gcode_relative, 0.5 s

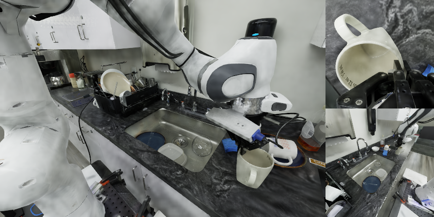R 448 -337 144, 11 -9 -99, 36 93 -5, 6. Camera 23 -374 489, 65 61 -45, 66 -75 -5

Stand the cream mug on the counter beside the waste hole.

G91 G1 X-0.5 Y-7.8 Z-23.5 A-0.1 B0.1 C-0.8 S0.4
